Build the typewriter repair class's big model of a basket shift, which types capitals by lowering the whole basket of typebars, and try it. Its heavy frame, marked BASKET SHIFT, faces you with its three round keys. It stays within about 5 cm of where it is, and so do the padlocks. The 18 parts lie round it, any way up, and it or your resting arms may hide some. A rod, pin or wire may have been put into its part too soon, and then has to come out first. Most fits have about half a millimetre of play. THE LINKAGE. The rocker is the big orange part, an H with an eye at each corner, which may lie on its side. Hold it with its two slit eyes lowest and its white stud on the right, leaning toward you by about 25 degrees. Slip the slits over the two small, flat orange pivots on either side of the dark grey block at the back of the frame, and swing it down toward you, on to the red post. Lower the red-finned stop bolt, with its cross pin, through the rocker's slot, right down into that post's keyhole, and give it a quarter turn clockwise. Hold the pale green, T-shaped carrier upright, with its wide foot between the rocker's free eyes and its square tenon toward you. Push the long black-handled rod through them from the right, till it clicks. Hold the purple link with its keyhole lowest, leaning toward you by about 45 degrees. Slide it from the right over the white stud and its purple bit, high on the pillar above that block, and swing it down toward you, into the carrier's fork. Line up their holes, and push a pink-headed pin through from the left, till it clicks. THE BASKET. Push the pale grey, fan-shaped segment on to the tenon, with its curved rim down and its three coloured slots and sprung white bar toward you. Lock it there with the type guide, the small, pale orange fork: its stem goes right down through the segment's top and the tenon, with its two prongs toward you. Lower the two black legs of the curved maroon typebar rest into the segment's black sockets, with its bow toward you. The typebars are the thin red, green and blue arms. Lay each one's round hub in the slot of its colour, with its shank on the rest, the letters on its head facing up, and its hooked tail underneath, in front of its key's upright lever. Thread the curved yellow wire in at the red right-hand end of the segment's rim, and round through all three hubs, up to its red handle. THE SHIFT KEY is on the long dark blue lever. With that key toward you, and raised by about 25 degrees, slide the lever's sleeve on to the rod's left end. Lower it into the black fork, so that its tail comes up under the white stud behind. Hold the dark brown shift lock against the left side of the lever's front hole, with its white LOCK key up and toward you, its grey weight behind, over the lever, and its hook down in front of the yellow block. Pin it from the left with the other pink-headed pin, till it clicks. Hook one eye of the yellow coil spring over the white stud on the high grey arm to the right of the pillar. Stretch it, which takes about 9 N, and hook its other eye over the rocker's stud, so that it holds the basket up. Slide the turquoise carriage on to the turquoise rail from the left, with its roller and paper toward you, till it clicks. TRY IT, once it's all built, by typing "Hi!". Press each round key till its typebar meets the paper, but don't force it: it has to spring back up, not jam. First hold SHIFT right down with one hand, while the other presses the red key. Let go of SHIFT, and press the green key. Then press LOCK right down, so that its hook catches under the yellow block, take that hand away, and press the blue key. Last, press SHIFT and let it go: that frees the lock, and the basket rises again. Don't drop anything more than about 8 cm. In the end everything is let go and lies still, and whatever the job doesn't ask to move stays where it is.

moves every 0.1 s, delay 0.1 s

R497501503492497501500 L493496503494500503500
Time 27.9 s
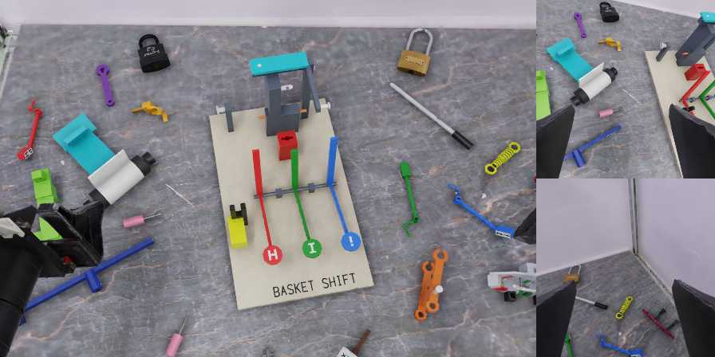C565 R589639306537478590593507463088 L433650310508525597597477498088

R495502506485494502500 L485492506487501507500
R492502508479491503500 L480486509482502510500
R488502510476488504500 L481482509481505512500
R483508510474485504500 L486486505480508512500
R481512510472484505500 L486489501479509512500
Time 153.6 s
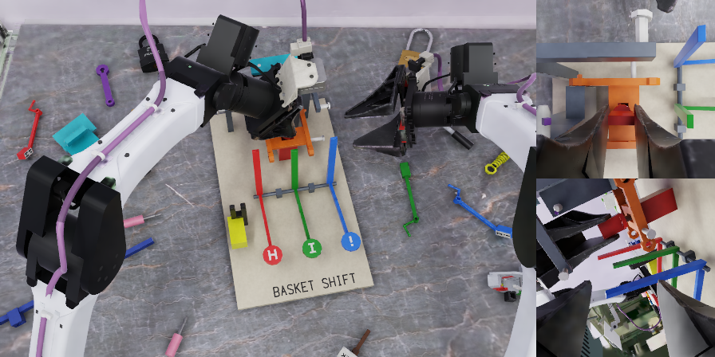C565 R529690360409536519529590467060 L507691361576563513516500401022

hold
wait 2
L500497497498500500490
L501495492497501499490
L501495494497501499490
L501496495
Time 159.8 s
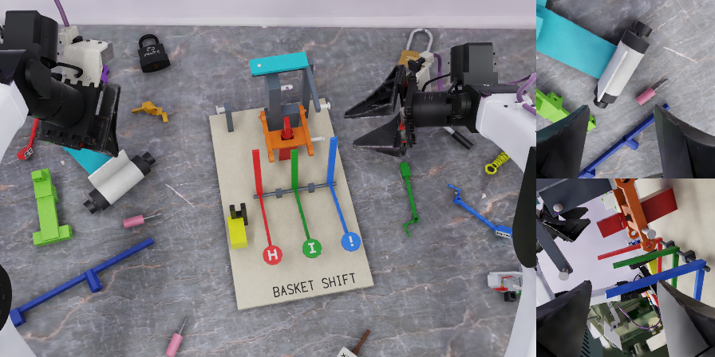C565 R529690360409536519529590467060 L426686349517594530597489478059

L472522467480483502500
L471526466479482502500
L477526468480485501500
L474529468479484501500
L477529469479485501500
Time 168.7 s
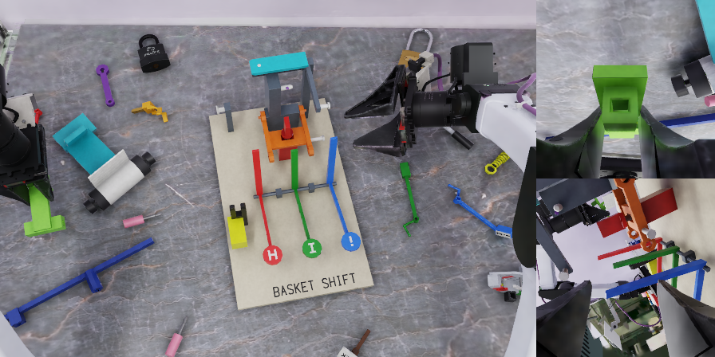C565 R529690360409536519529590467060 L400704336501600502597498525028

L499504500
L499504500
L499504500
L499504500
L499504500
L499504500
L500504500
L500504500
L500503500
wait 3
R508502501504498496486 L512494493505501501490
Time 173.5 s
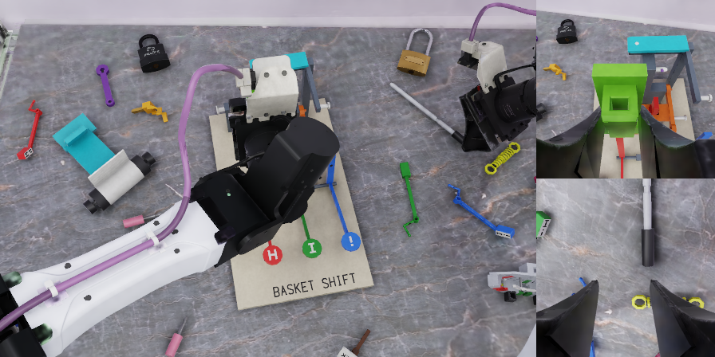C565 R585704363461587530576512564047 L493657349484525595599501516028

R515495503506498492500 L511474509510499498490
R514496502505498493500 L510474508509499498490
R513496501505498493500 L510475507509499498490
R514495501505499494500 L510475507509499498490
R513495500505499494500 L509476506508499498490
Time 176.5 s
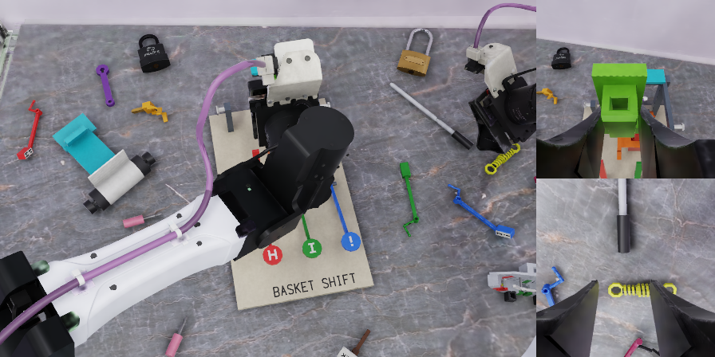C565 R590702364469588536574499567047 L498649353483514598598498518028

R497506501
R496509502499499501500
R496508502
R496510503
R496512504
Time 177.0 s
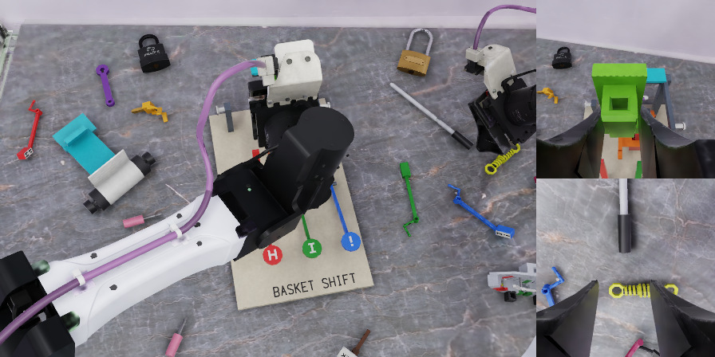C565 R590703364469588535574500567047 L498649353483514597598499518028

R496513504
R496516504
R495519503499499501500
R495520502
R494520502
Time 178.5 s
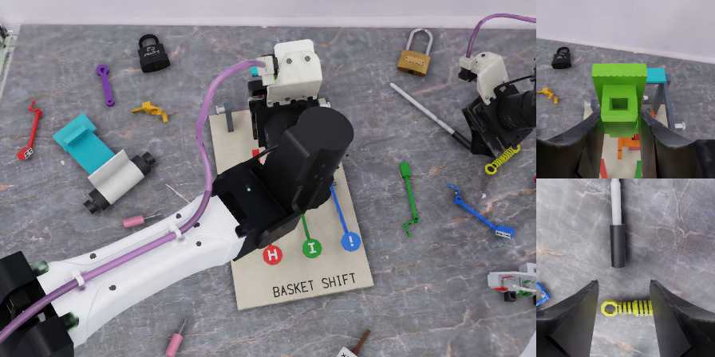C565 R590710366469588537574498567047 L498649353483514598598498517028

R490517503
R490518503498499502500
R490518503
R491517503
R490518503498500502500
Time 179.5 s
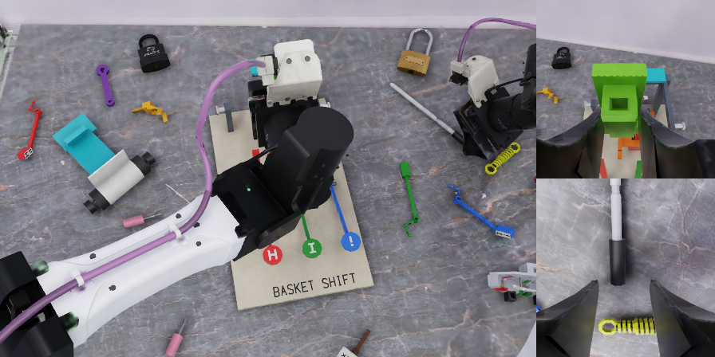C565 R588714368468587537573497568047 L498649353483514598598498517028

R492512500497500502500
R492512499497500502500
R493510500497500502500
R495505501
R498500502
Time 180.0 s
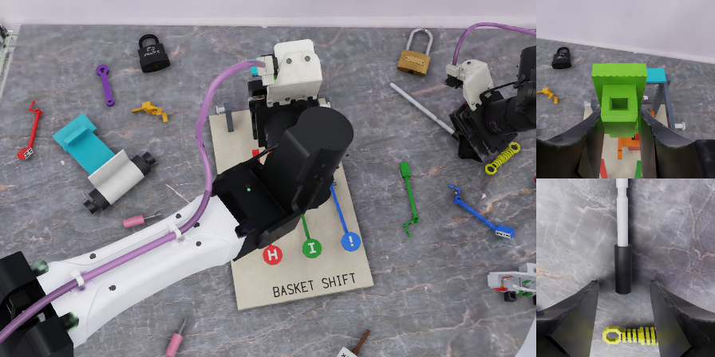C565 R587717367468588535573500568047 L498649353483514598598498517028

R498500502
R498500501
R498500501
R499500500500500501460
R499501499500500501460
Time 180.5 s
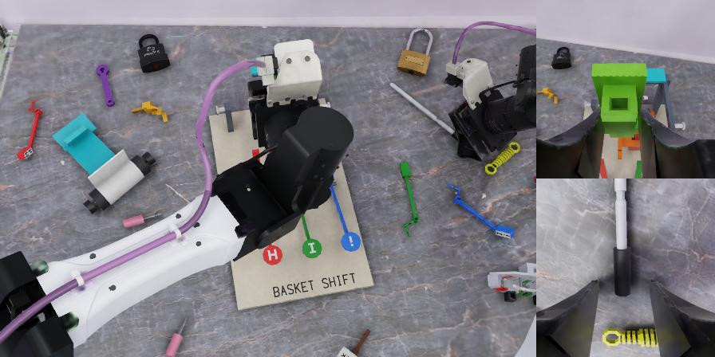C565 R587717368467587536574500568034 L498649353483514598598498517028

R499501498500500501467
R499501497499500500488
R500501497499500500488
R500501497499500500488
R500491497
R500481497
R500473497
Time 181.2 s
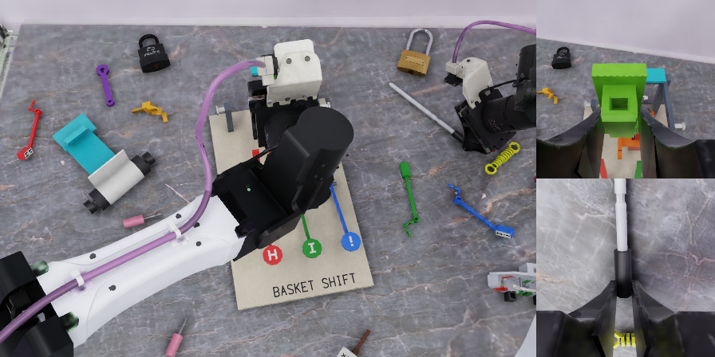C565 R586717368467587536574500568013 L498649353483514598598498517028

R501464500
R502466503503500499490
R502470505504500499490
R502475504505500499490
R502475505505500498490
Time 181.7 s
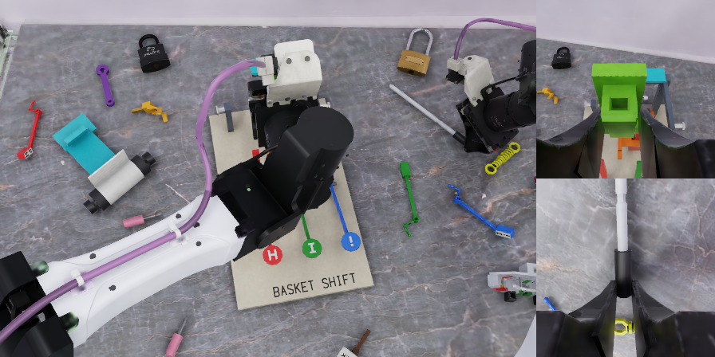C565 R586714366466589531573505568013 L498649353483514598598498517028

R503475507506500498490
R503475507506500498490
R503476508506500498490
R503479508506500498490
R503486506504500499490
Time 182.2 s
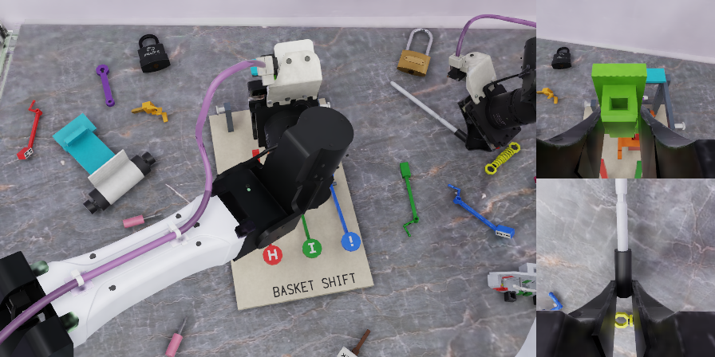C565 R586709367466588534573502568013 L498649353483514598598498517028

R502496502
R501504500
R501506499
R501506499
R501506499
R501506499
R501506499
R501506499
R501506499
R501506499
R501506499
R500505499
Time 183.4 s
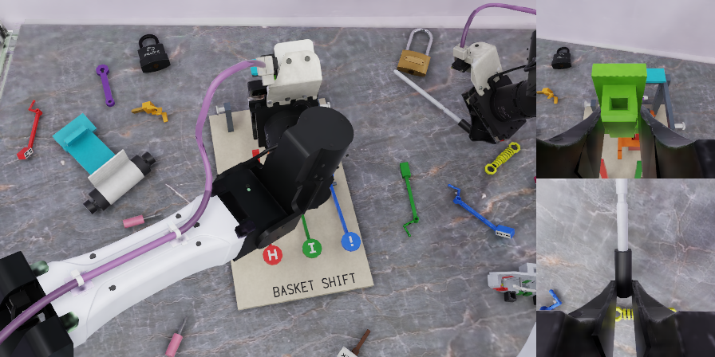C565 R586707368467587536573500568013 L498649353483514598598498517028

R500503499
hold
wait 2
R498499500505497498490 L506514501
R496498500510493496490 L511528502500500499490
R495498499513492495490 L513534502
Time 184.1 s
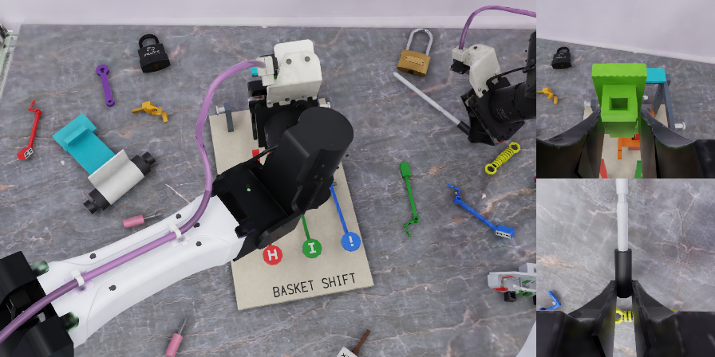C565 R586710367466587535573500569013 L498650353483514598598498517028

R494489502519489494490 L516543503
R493477510526487492490 L517549502501500499490
R491471515530484491490 L515547502
R489472516532483491490 L513542502
R488474517532482492490 L511533502
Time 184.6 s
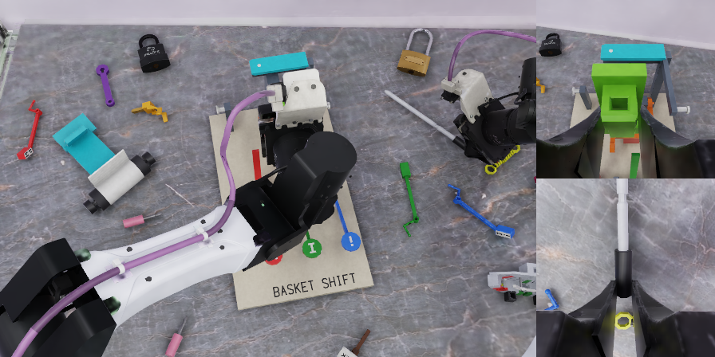C565 R584711363467583545563484576013 L501666353484515598599498516028

R488476515531482492490 L510528502502499497490
R488475515532482492490 L509528501
R487473515532482492490 L509531500
R488472515533482492490 L509531499500499501490
R489470515533482492490 L509528497
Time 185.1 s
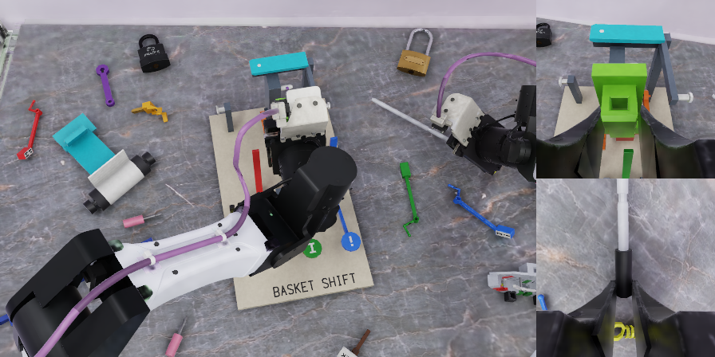C565 R581711363464573559547460579013 L503673354484514598599496516028

R489470514533482492490 L508524497499499502490
R489470513533482492490 L507520497500499502490
R488469512533482491490 L505519498
R488470511533482491490 L503519498
R488469510533483491490 L502518498499499503490
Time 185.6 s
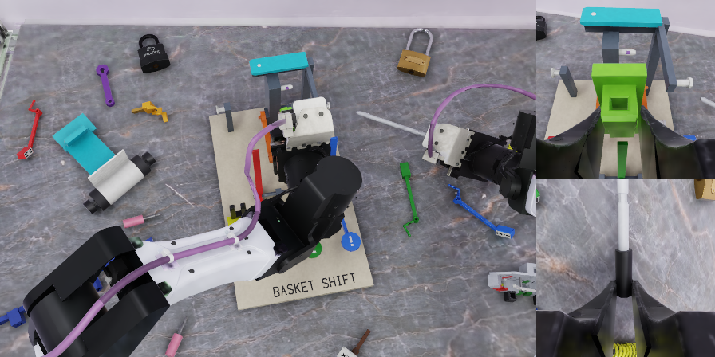C565 R577710364456559568528437572013 L505677353484514598599496516028

R489468509533483492490 L502516498499499503490
R490470507532484492490 L503514498499499503490
R492474506530484493490 L503513498
R492480503527486493490 L503513498
R492485501524486493490 L503513498
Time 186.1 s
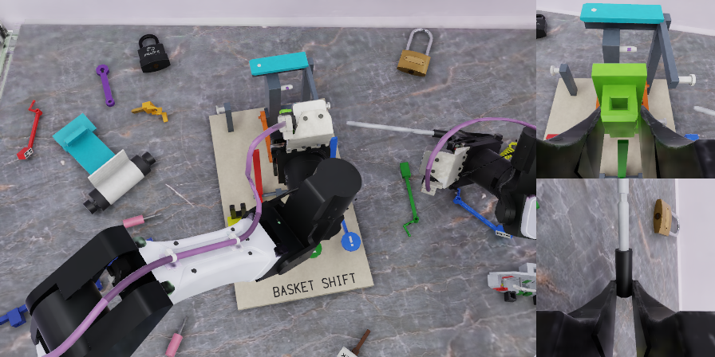C565 R574705366448541575511416553013 L504678353484514598599496517028

R492486499522488494490 L503512499
R492485499521488494490 L502506500
R493486498519489495490
R493488497517490495490 L500495501
R492490495515491496490 L500495501
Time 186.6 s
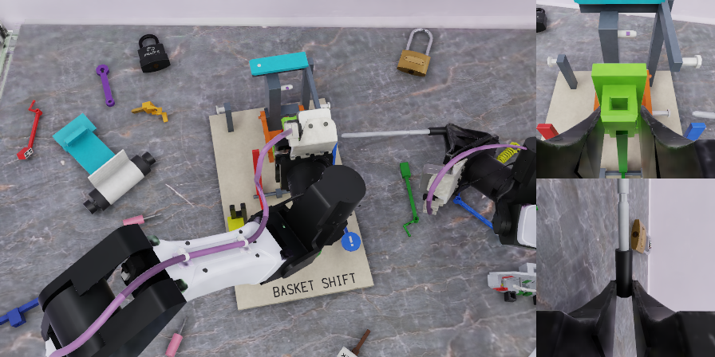C565 R571703366440530574500407537013 L505682353483515597598499517028

R490491495513492497490 L500495501
R487492494509495498490 L500496501
R485492494507497499490 L500496501
R483493493505498499490 L500496501
R482494494504499499490 L500496501
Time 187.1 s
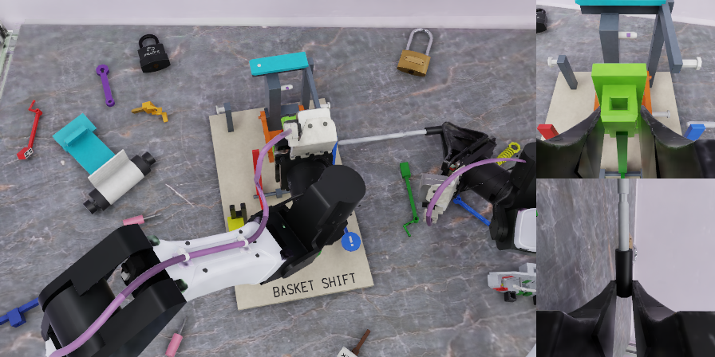C565 R569702365437525573496404529013 L505682353483515597598499517028

R483494495503500499490 L500496501
R487494496503501500490 L500497501
R491493496503502500490 L500497501
R493493497503503500490 L500496501
R492493497503503500490 L500497501
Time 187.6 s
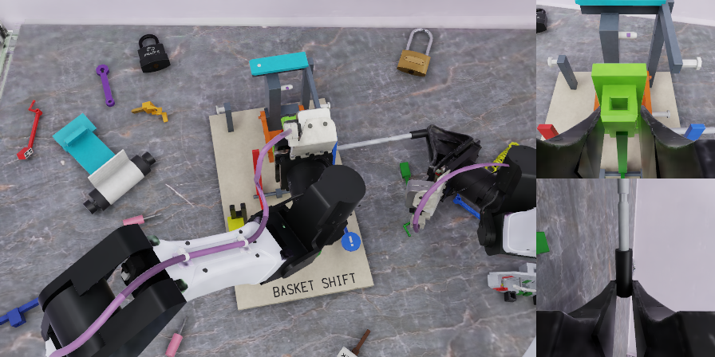C565 R563702364435525572494404528013 L505682353483515597598499517028

R494493497502503500490 L500497501
R495492498502503501490 L500497501
R497492498502503501490 L500498500
R498492498503503501490 L500498500
R498492497503502500490
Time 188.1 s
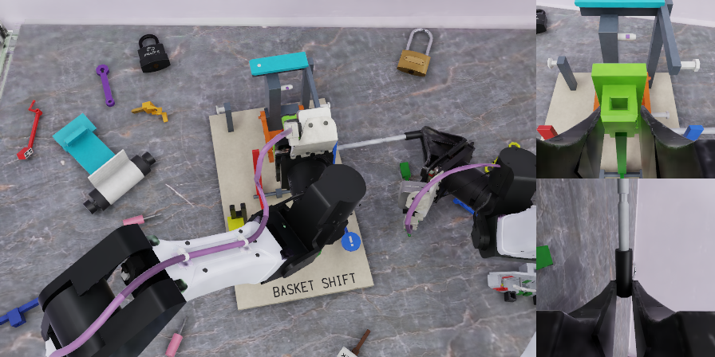C565 R561702364435525572495404528013 L505682353483514597598499517028

R499492498503502500490
R500492498502502500490
R500492498502502500490
R500492498502502500490
R500492499503502500490
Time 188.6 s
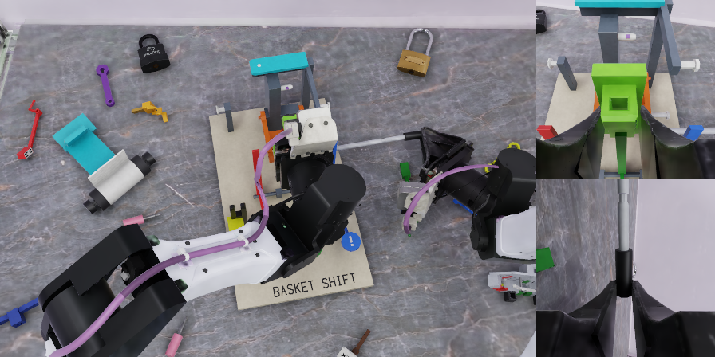C565 R560703363436525572495404529013 L505682353483514597598499517028

R500490500503501500490
R500490501503501500490
R500492501
R500497501
hold
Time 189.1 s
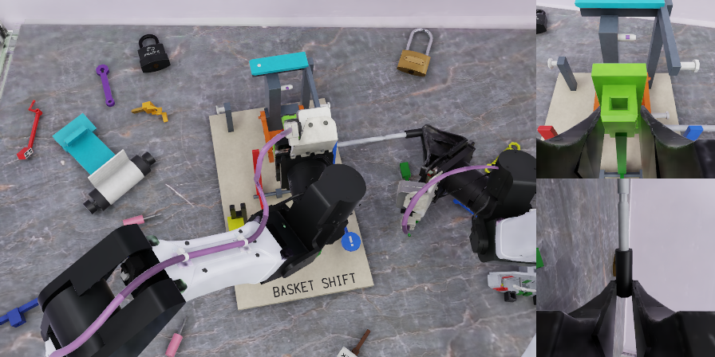C565 R560699363437523574495403526013 L505681353483514597598499517028

R500504499
R500504499
R500504499
R500504499
R500504499
R500503499
R500503499
R500503499
R500503499
R500503499
R500503500
R500503500
R500503500
R500502500 L500502500
R500503500 L500503500
R500503500 L500503500
R500502500 L500504500
L500504500
L500505500
L500505500
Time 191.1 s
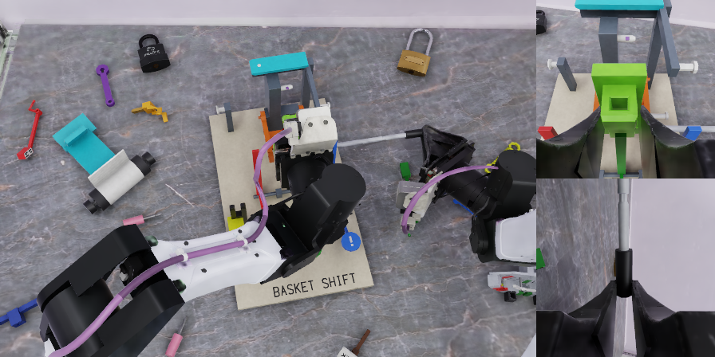C565 R560700363437524574495404527013 L505681353483514598598498517028

L500506500
L500506500
L500507500
L499509500
L499510500
L499511499
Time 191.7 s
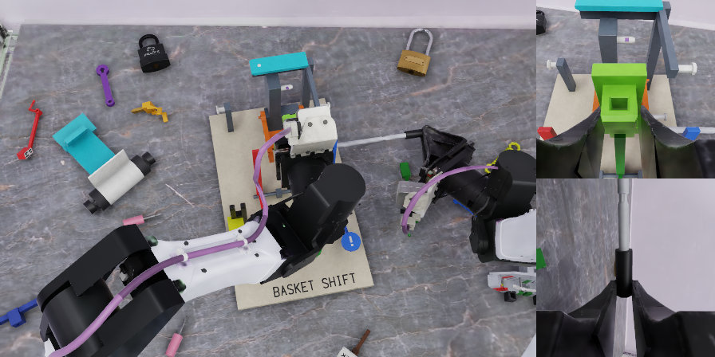C565 R560700363437524574495404527013 L506681353483514598598497517028

L499513499
L499514499
L499514499
L499514499
L499514499
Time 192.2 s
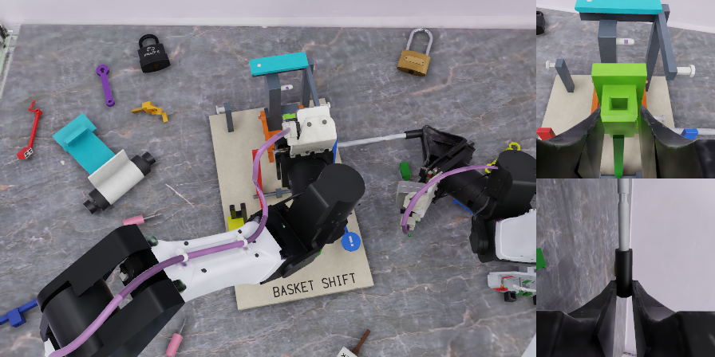C565 R560700363437524574495404527013 L506680353483513598598496517028

L499514499
L499514499
L499514499
L499513499
L499511500
L500508500
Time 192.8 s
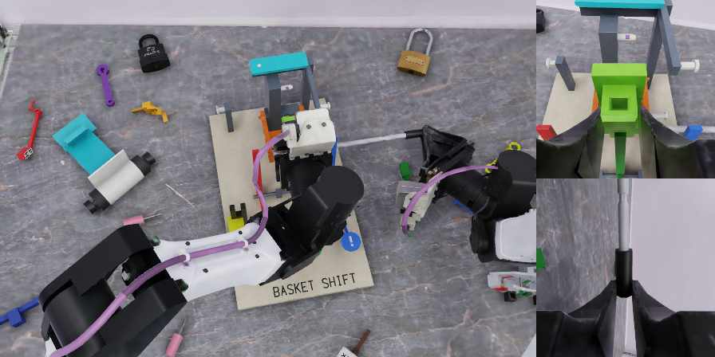C565 R560700363437524574495404527013 L505682353483514598598497517028

L500505500
L500505500
L500505500
L499505500
L500504499
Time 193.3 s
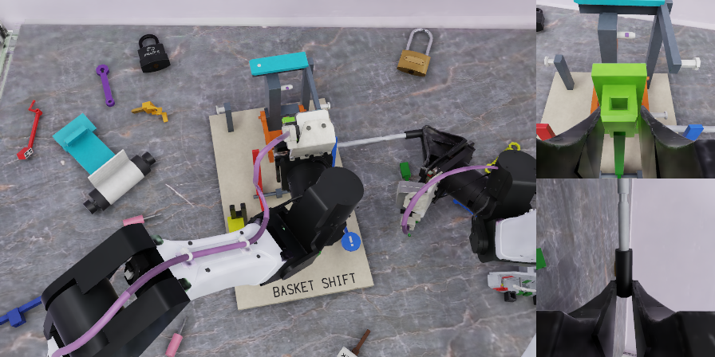C565 R560700363437524574495404527013 L505682353483513598598496517028

L499504499
L500504499
L499504500
L499504499
L499504499
L499504499
L499504500
L499504500
L499504499
L500504499
L500485501503499496490
L501465503507498491490
L501467503506498492490
L501469502505499494490
L498472503503499496490
L497476503502499497490
L497480503502499498490
L498483501502500498490
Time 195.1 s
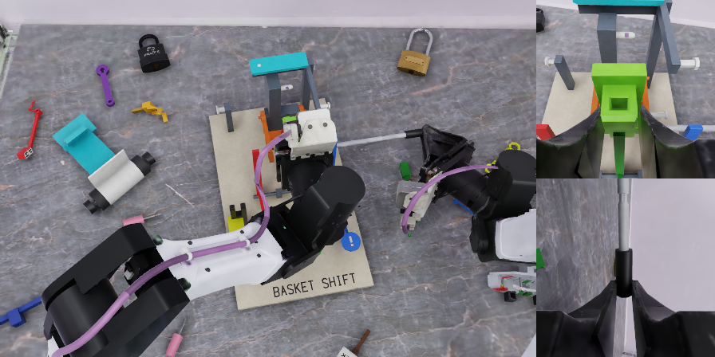C565 R560700363437524574495404526013 L506682353483514598598498517028

L498486501501500498490
L498487501
L497490501501500499490
L497492501500500499490
L497493501
L497493500
L497494500
L497494500
L497494501
L497494501
L497494501
L497494500
L497494500
L497495500
L498495500
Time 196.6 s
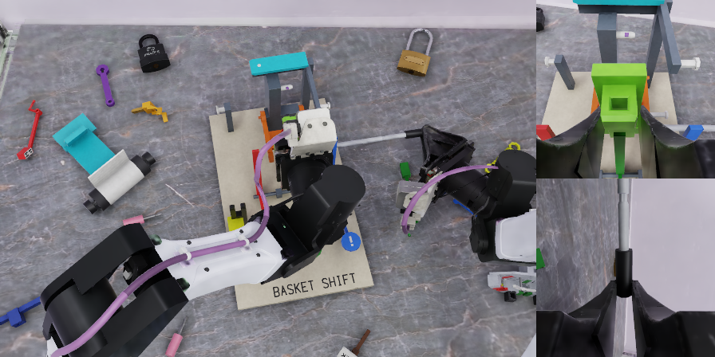C565 R560700363437524574495404526013 L505682353484515598599498517028

L499495500
L499495500
L500495501
L500490502504499497490
L499489502504498496490
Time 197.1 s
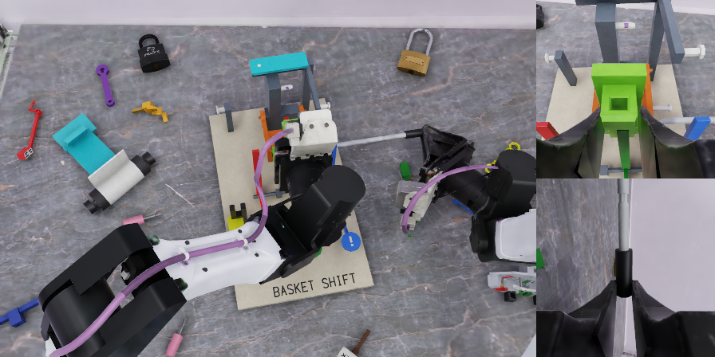C565 R560700363437524574495404526013 L505684352485517597599502515028

L499489502504498496490
L500489502504498497490
L500489502504498497490
L500491502503499497490
L500493501
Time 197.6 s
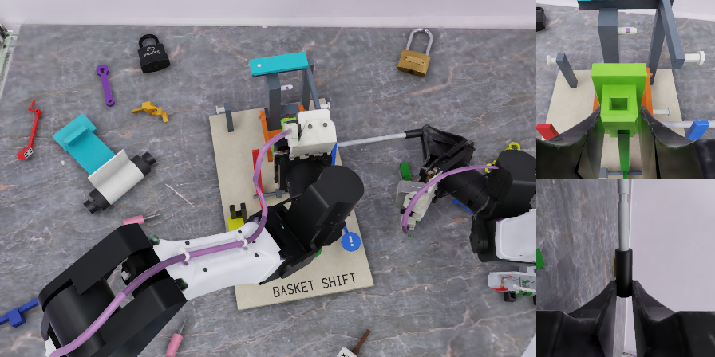C565 R560700363437524574495404526013 L505683353483515597599500517028

L501496501
L501497500
L502498500
L502498500
L502498500
L502498500
hold
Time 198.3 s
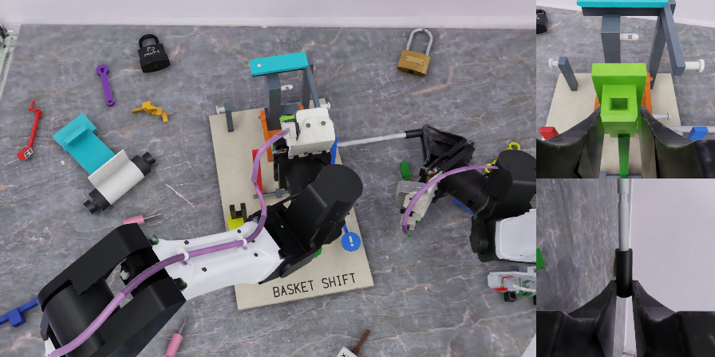C565 R560700363437524574495404526013 L505682353483514598598498517028

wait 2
L502501500
L502502500
L503502498
L504502497
L503503497
L503503497
L502504498
L502504498
L502505498
L502505498
L502506498
L502507498
L503509497
L503510497
L503510497
L502510498
L502510498
L502510498
L501510498
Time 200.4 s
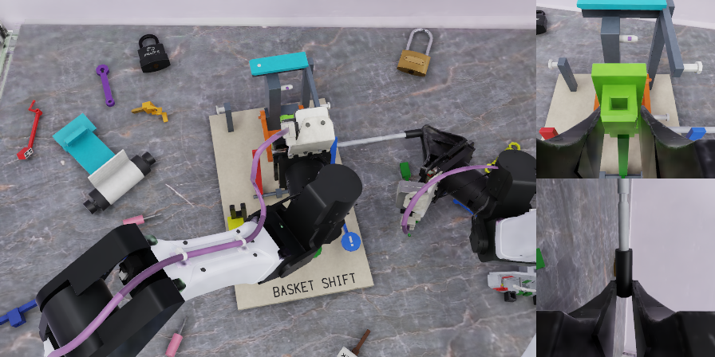C565 R560700363437524574495404526013 L505681353483514598599498517028

L501509499
L501508499
L501508500
L501506500
L501504500
